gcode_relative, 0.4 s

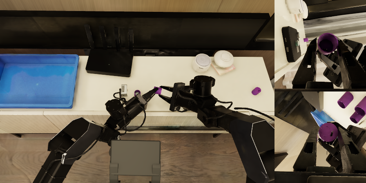R 515 -100 118, 52 70 -49, -75 10 -65, 27. L 517 -71 114, 66 -74 11, -14 2 99, 26. Camera 150 1 854, 44 0 -90, 3 -100 2

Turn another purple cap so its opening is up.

T1 G91 G1 X0.0 Y0.0 Z0.0 A0.0 B0.0 C0.0 S22.3
T2 G91 G1 X0.0 Y0.0 Z0.0 A0.0 B0.0 C0.0 S19.6
